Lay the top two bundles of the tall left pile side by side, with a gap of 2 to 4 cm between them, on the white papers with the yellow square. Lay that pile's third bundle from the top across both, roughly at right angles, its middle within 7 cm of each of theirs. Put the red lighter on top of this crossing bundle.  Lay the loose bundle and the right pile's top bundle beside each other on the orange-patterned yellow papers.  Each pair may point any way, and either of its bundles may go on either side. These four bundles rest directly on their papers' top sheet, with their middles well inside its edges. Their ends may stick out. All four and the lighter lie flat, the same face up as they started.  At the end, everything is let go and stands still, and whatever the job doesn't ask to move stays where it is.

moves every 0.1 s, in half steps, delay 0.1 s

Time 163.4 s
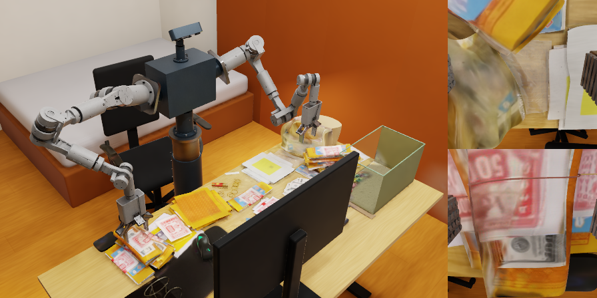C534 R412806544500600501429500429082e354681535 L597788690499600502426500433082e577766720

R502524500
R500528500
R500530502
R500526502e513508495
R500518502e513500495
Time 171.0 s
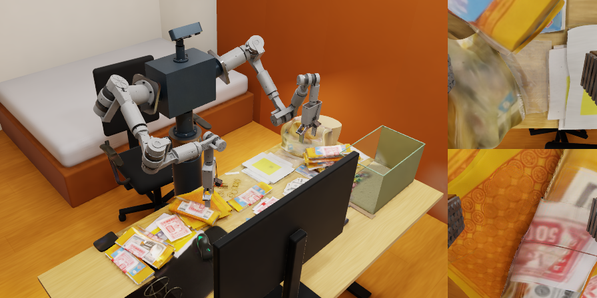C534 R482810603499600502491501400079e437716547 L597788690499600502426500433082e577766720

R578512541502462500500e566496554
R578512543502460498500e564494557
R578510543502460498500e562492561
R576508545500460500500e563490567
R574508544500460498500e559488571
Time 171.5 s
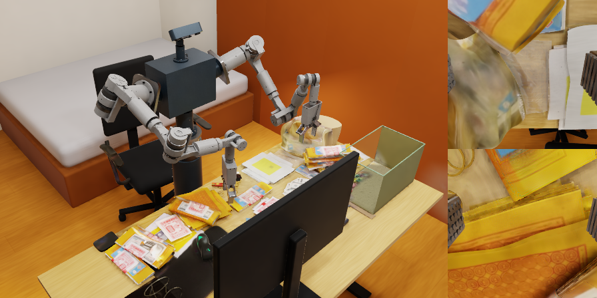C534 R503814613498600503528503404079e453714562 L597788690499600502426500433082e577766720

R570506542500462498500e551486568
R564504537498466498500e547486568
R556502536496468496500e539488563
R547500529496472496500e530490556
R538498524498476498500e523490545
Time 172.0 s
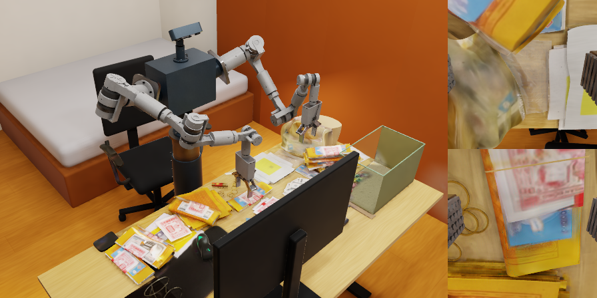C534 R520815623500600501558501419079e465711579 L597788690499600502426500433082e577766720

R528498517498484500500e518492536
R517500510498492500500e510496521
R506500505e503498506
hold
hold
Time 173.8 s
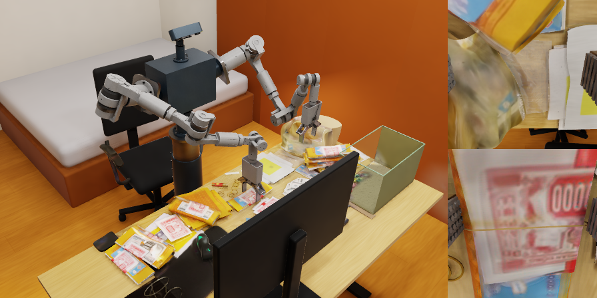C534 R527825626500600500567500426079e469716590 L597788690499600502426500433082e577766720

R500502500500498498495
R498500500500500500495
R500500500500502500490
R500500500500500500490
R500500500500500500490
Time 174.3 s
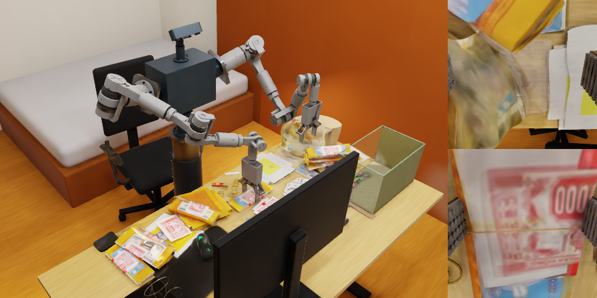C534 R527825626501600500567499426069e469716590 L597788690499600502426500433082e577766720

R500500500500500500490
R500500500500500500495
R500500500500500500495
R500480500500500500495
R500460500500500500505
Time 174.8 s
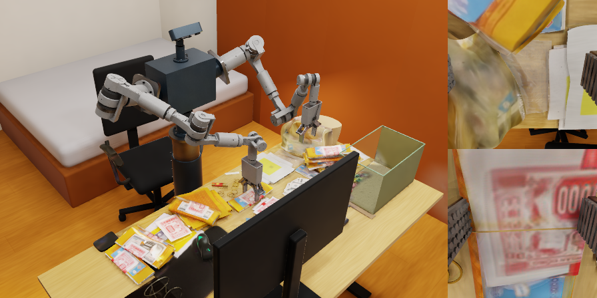C534 R527825626501600500567499426066e468716589 L597788690499600502426500433082e577766720

R471452493500516500500
R443452488500534500500
R434452483498536500500
R432448482498536500500e469474434
R431448484500536500500e469476438
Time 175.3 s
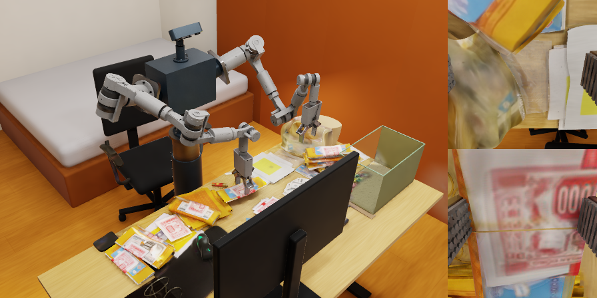C534 R515812624501600499548499412066e465708577 L597788690499600502426500433082e577766720

R433450487502536500500
R431450484500536500500
R431450484500536500500
R465472490500520500500
R493492493
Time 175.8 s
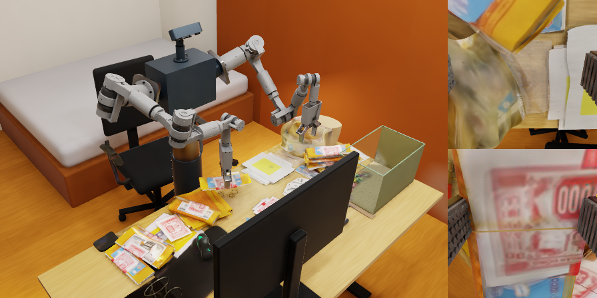C534 R497800621500600500516500401066e457701563 L597788690499600502426500433082e577766720

hold
hold
R492506501500502500500e496510498
R472518503500512502500e485540488
R449532502502526504500e470576481
R434540501504536504500e452602477
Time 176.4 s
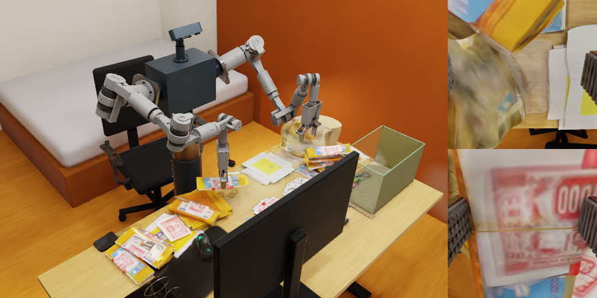C534 R493802621499600500508500400066e454706561 L597788690499600502426500433082e577766720

R430542496502544502500e438614477
R435540491500550498500e431614484
R443534488500550498500e429602490
R455524487500540498500e440578497
R475514491500526498500e462546500
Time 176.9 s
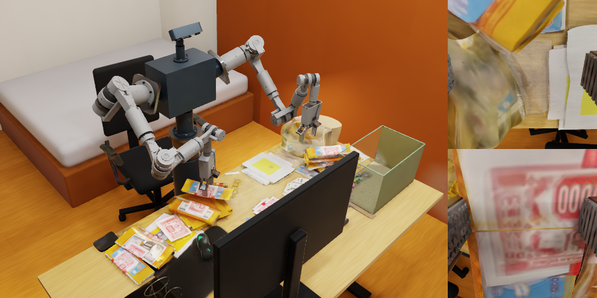C534 R477811618500600500466500406066e440732557 L597788690499600502426500433082e577766720

R488506497500510500500e484518500
hold
hold
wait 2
R500510500
R500520500
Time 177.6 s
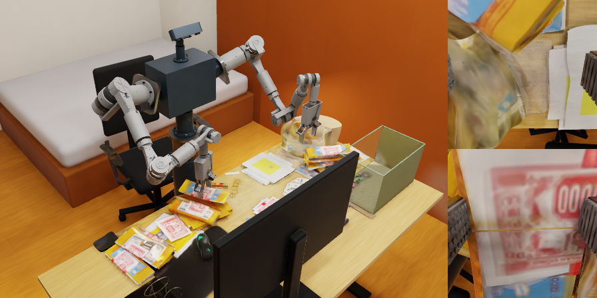C534 R475813617501600500459500409066e435738557 L597788690499600502426500433082e577766720

R500526500
R500528502
R498524502
R498516500
R498510500e500494496
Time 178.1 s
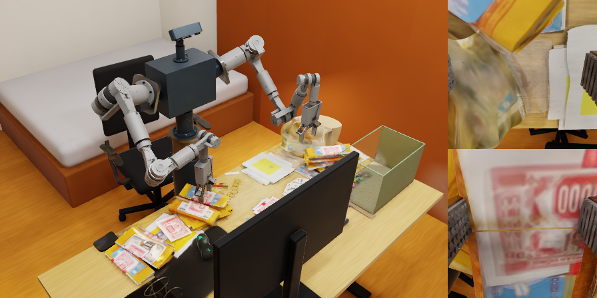C534 R475819617501600500459500409066e434740558 L597788690499600502426500433082e577766720

R500506500500500500515e503492494
R500500498500500500515
R498500500500500500513
R500500500500500500505
hold
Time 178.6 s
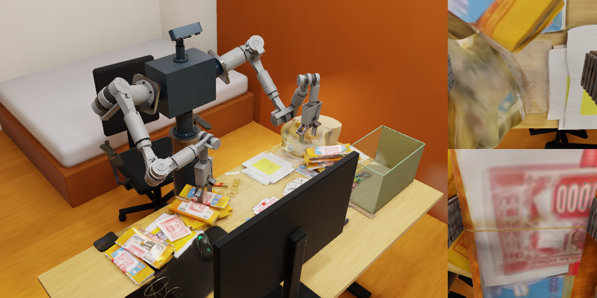C534 R475820617501600500459500409079e434739557 L597788690499600502426500433082e577766720

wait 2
R500480500
R500462500
R497452472
R492448443
R490448430
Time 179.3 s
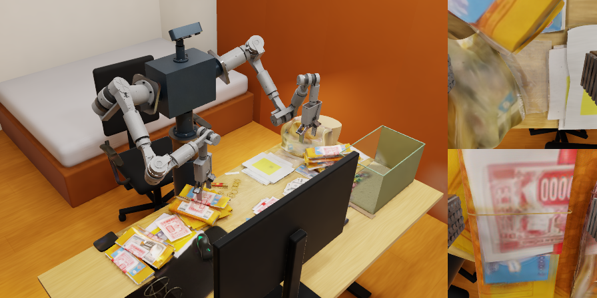C534 R474812614500600501459501409079e433734554 L597788690499600502426500433082e577766720

R491448433
R491448433e467434450
R492446431e463428452
R488446428
R490448430
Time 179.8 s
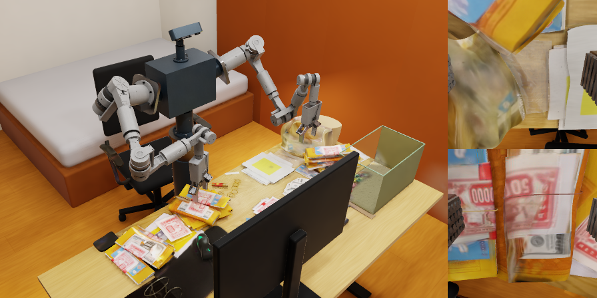C534 R471798596500600500459500409079e425720541 L597788690499600502426500433082e577766720

R495470457
R499492488
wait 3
L502500498e500500500
L504500496500506500500e504498502
L508500497498514498500e507498507
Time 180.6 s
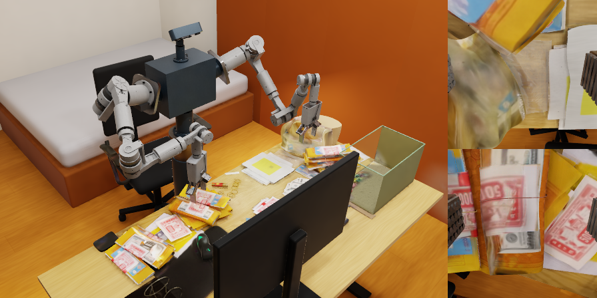C534 R470792589500600500458500409079e420714537 L597788690499600502425500434082e577766720

L515498496498520498500e511496509
L517498494498526498500e517494512
L521500492498530496500e518494516
L525500491499536494500e520492518
L525498491499540494500e524490519
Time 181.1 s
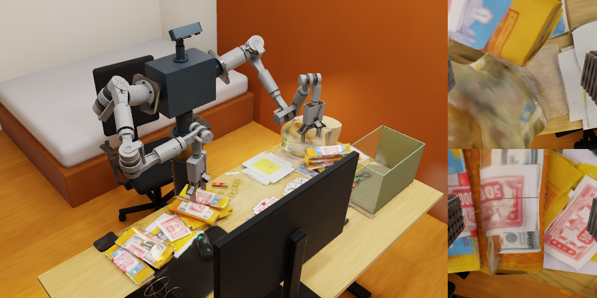C534 R470792589500600500458500409079e420714537 L601788688502600500411501454082e581765723

L527498491498542496500e526488521
L529500491498546496500e527488525
L529500493501550494500e527486525
L527500493501552494500e529484527
L529500493501552494500e529484529
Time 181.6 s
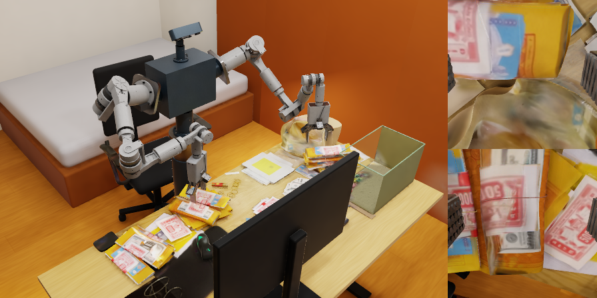C534 R470792589500600500458500409079e420714537 L608787685506600497400506498082e587762729

L529502495503554494500e529482529
L527504495503556494500e529480529
L527504497503554494500e529480531
L526504499502554496500e529478531
L524504501504554496500e527478531
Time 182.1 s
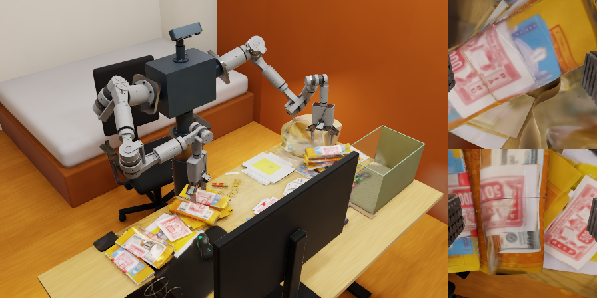C534 R470792589500600500458500409079e420714537 L615788683509599494414511550082e595757737

L522504502504552496500e527476531
L522506502502552496500e523478531
L522506504502550496500e523478533
L517506506504546496500e521478528
L517506506504542496500e519478526
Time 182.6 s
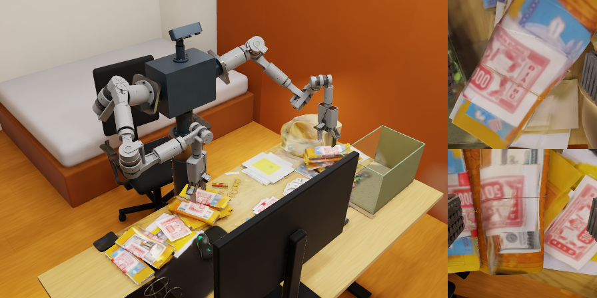C534 R470792589500600500458500409079e420714537 L620789683509599492450511586082e601751745

L517506506502540498500e517480526
L515506508502536498500e515482524
L513506508502532498500e514482522
L511504507502528498500e510484517
L509504507502522498500e509486513
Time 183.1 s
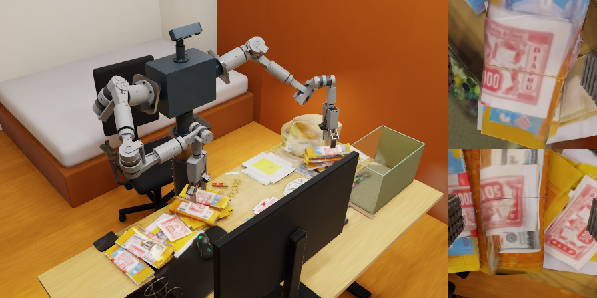C534 R470792589500600500458500409079e420714537 L624791684508599492483510598082e605746751

L508504505502516500500e507488511
L506502505502512500500e505490507
L504500502500508498500e504496504
Le502498502
hold
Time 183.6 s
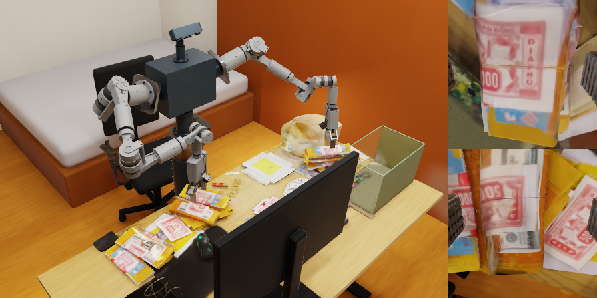C534 R470792589500600500458500409079e420714537 L625792685507599492496508600082e606744754

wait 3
L502512502
L501524506496502500500
L499526508496504500500
L499526506
L502526500
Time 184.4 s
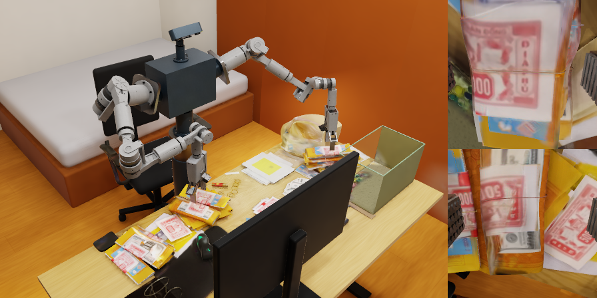C534 R470792589500600500458500409079e420714537 L625796686508599490498510599082e605746758

L502528498
L502528498
L500520500
L500512500
L500508498
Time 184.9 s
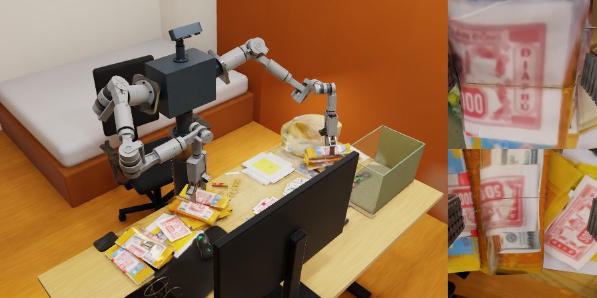C534 R470792589500600500458500409079e420714537 L626802685508599490498511599082e603748759

L500506500500500500495
L500502500500500500495
L500500500500500500490
L498500500500500500490
L500500500500500500490
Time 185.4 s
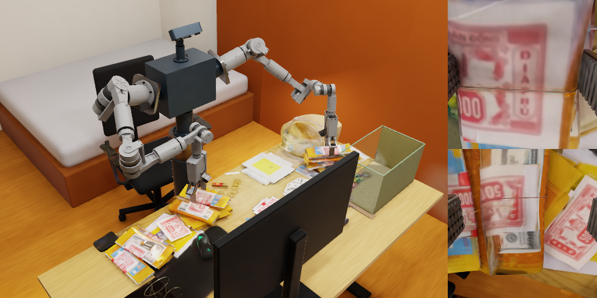C534 R470792589500600500458500409079e420714537 L626803685508599490498510599072e603748759

L500500500498500500490
L500500500500500500490
L500500500500500500495
L500500498500500500495
L498480502500500500495
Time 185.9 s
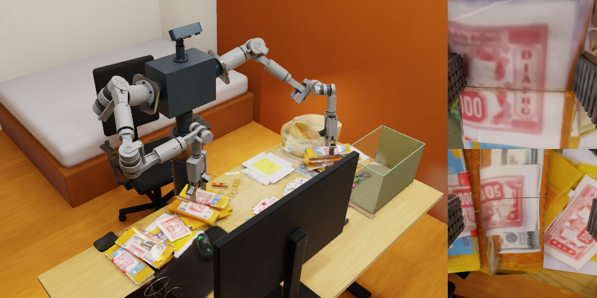C534 R470792589500600500458500409079e420714537 L626803685508599489498511599066e603748759

L498460504500500500505
L467450492502484502500
L438446481502468504500
L426446474501468506500
L425444472502468504500
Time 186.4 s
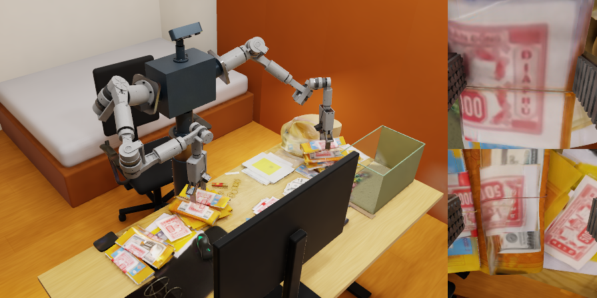C534 R470792589500600500458500409079e420714537 L617792685507600493481508598066e604747751

L427444470502468504500
L425444470501468506500
L460468481502482502500
L489490491
hold
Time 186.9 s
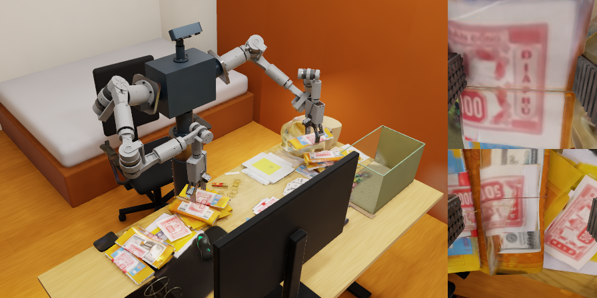C534 R470792589500600500458500409079e420714537 L601780678504600496458506591066e602748733

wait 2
L497502494e500498500
L486506480498498500500e502494496
L474512465496496498500e505490492
L459518453496496496500e508484487
L445526450496494496500e508480483
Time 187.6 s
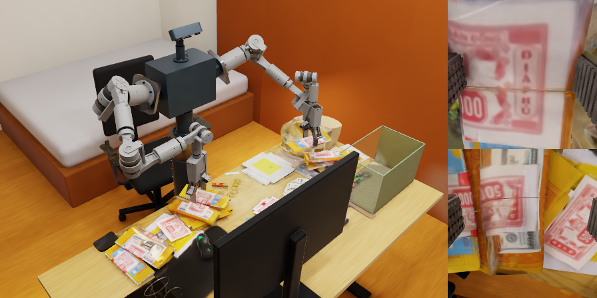C534 R470792589500600500458500409079e420714537 L597783673505600495455507589066e602746732

L433538448496492498500e508476481
L424550457498492500500e508476479
L419556469500490502500e509474477
L419562485504488504500e509472477
L424566500506486505500e506474479
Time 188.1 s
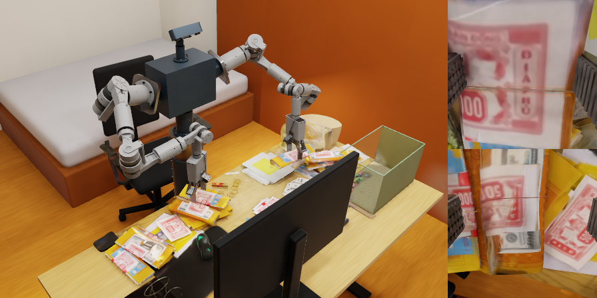C534 R470792589500600500458500409079e420714537 L577795662505600492447509584066e604740727

L430566512506486505500e506476481
L441560522508488505500e504480484
L453552525510488503500e504482484
L467540523508490503500e501486488
L484524514504496502500e502492496
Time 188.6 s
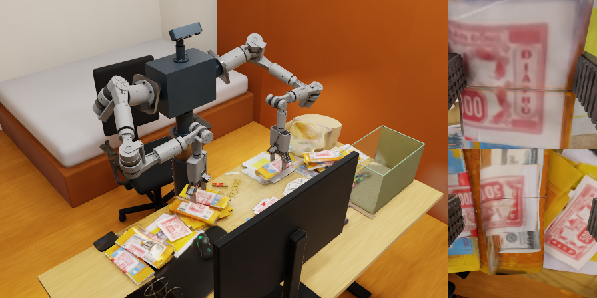C534 R470792589500600500458500409079e420714537 L560810665500600499436501577066e606735722

L495508508e502498500
L500502502
hold
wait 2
L500510500
L500520500
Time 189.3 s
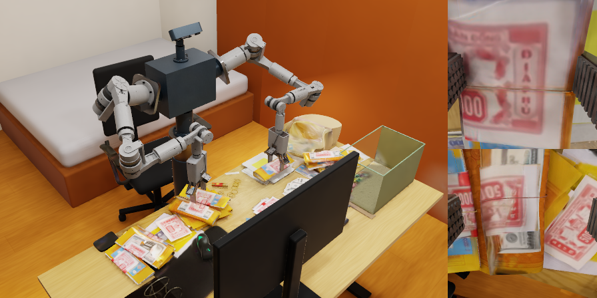C534 R470792589500600500458500409079e420714537 L558813666500600499435500576066e606734722

L500524500
L500528500
L500524502
L500516502e489522507
L500512502e489522507
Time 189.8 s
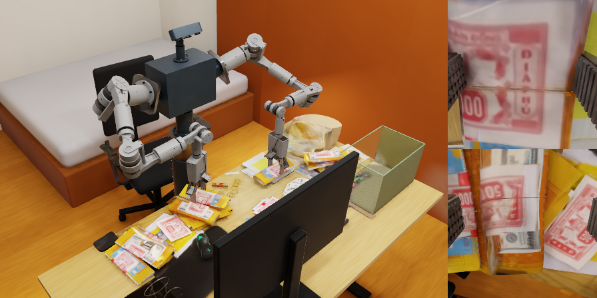C534 R470792589500600500458500409079e420714537 L559818666500600499435500576066e605737723

L496506502500500500515
L498502500500500500515
L500500498500500500513
L500500500500500500505
hold
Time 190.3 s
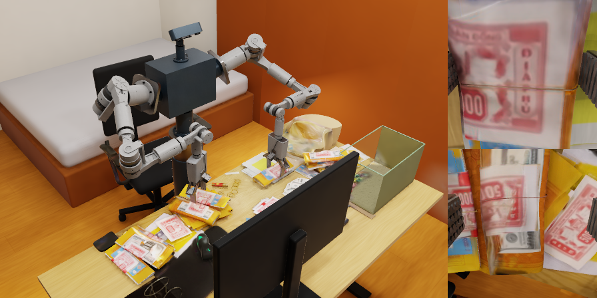C534 R470792589500600500458500409079e420714537 L558820666500600500435500576079e604739724

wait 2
L500474500
L500450500
L535442510499514492500
L570440520500528484500
L582440525500532482500
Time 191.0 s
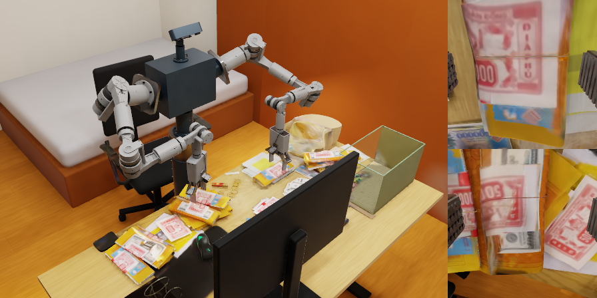C534 R470792589500600500458500409079e420714537 L563810668504600500441502581080e606734724

L578442525500532482500e527464531
L547468513501518490500e512486519
L510492501
hold
hold
